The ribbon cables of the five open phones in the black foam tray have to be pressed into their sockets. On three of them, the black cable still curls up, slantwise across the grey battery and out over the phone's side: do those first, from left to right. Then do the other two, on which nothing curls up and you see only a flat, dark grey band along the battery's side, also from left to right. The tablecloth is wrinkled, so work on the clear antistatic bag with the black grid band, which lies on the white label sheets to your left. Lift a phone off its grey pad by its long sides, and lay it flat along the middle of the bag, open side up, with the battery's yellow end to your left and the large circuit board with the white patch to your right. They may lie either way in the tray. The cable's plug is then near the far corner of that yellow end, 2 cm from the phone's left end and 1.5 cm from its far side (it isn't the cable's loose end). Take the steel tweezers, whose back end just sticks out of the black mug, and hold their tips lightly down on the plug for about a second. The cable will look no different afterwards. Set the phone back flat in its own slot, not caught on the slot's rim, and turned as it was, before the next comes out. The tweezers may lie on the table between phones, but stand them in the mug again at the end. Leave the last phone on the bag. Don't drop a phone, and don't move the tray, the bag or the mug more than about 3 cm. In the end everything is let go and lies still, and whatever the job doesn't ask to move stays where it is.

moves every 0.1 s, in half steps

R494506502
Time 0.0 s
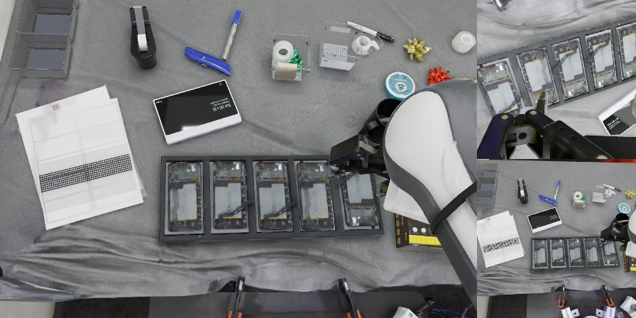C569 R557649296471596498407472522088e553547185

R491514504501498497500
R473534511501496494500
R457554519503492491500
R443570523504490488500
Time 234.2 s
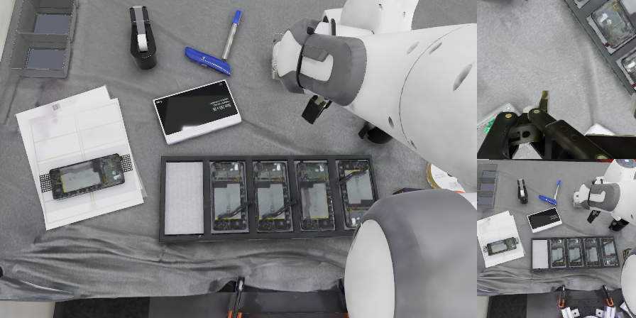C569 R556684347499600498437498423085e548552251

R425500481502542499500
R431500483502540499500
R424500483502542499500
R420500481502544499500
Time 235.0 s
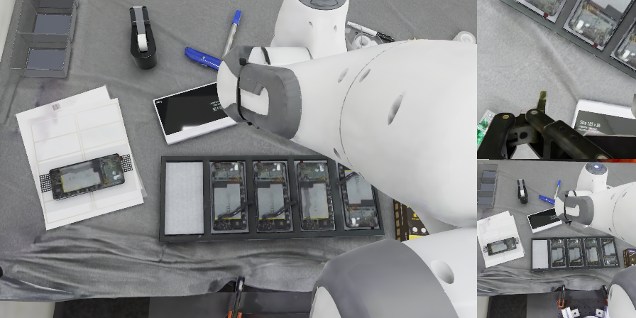C569 R531685342499600499412499453087e542550247

R422508485502540499500
R420510484502542499500
R428510486502540499500
R423514486500542500500
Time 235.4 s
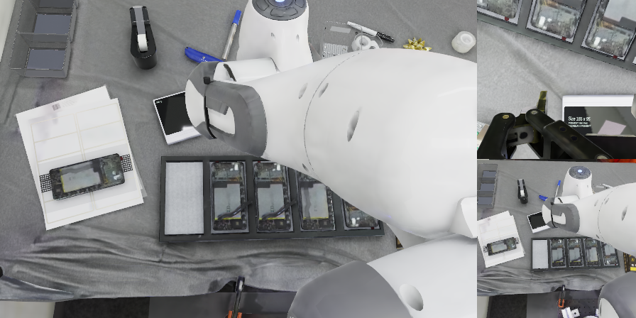C569 R519686339499600499404499471087e538550246

R422518487500544500500
R428520490500540500500
R422526492499540498500
R420532491499542498500
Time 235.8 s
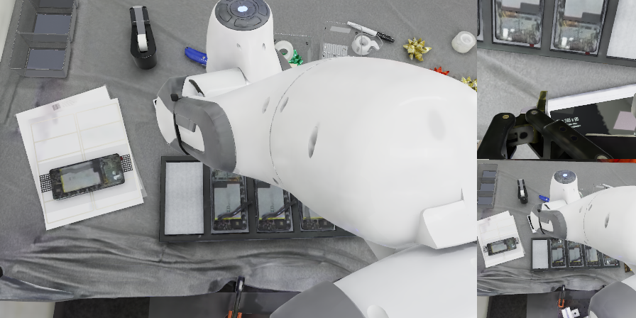C569 R508688335499600499401499490087e535550246

R425534495501540497500
R421536497501542497500
R418538499501544497500
R425534502499540498500
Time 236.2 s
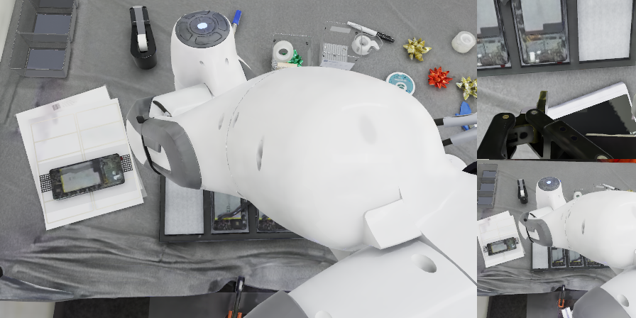C569 R496691331499600499400499510087e531552246

R418536504499540498500
R414536504500542500500
R421536507500540500500
R414538504500542500500
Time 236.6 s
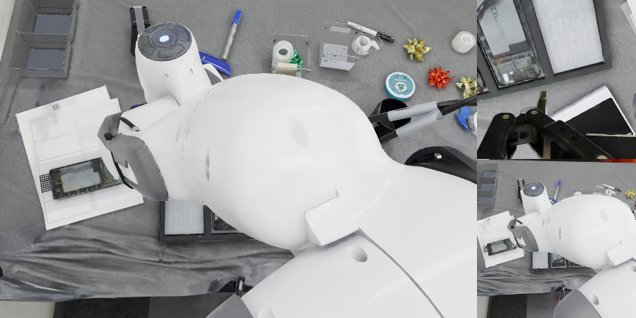C569 R485695329499600500404500528087e525554248

R410540502500544500500
R416538503500542500500
R413538503497542499500
R410540502497544499500
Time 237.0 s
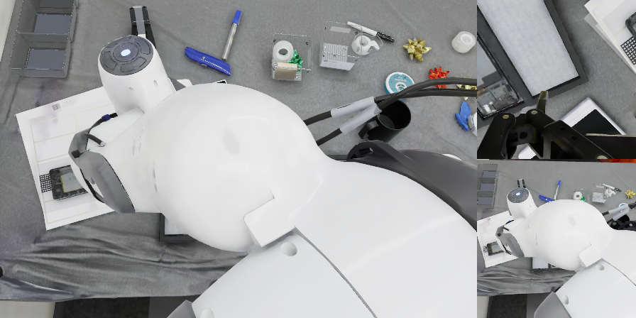C569 R473698326500600500411500545087e519557249

R417538505498542501500
R413540503497544499500
R410542502497546499500
R417538502497542499500
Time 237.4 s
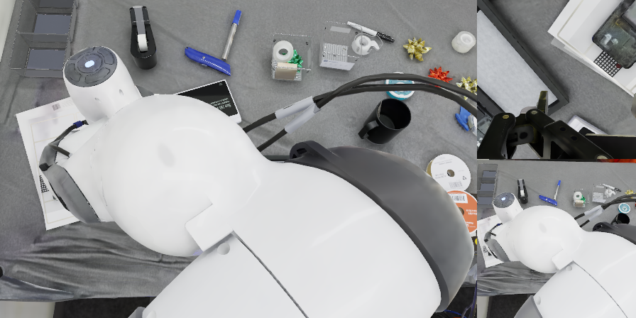C569 R461702324499600501422499562087e513561250

R413540500497542499500
R411542499497544499500
R418540499496542498500
R414540497496544498500
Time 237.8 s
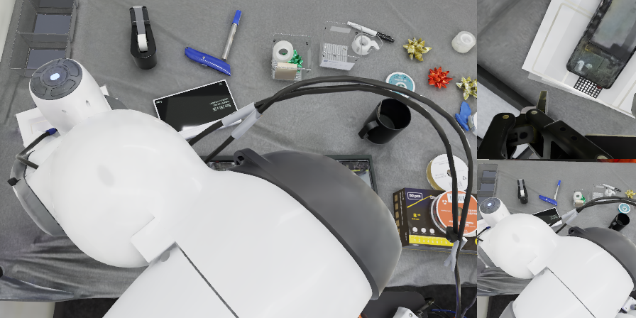C569 R449705322498600502435498576087e505565250

R411542497496546498500
R418540497493542497500
R420548496493544497500
R428552497493544497500
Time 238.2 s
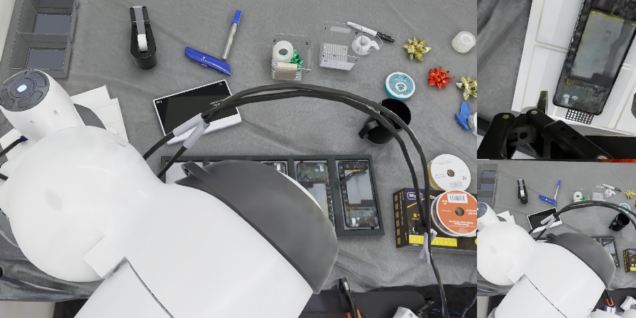C569 R437709320498600502451497587087e499571249

R438552501495540496500
R457556504495530496500
R473556506495524496500
R486554507493518497500
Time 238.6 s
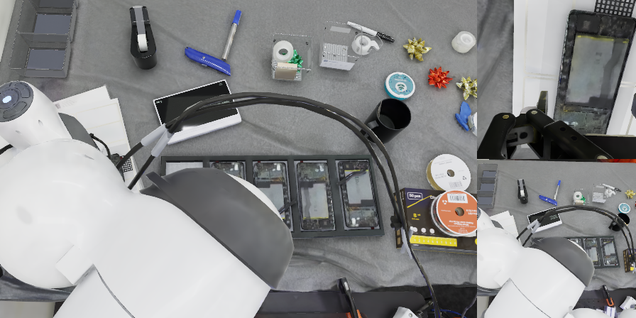C569 R432715319499600502463498593087e493576249

R491548508494514499500
R491540508496512498500
R489536509497512499500
R487534509497512499500
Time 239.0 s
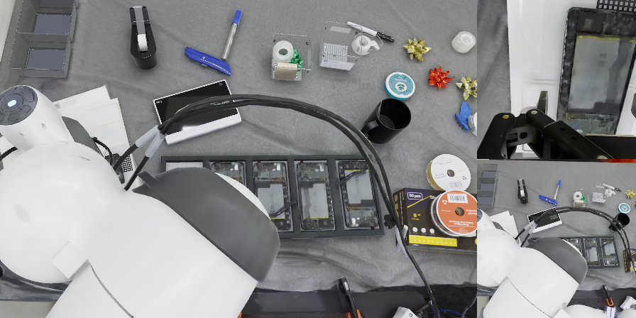C569 R432719319500600501466499594087e492579250

R487534509498510501500
R487536509498510501500
R487530509498508501500
R487524509498508501500
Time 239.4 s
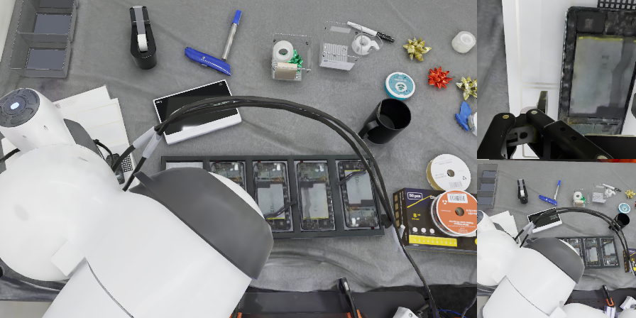C569 R432722319500600501468500595087e491581251

R487520509498506501500
R487516509498506501500
R487516509498506501500
R488516508498506501500
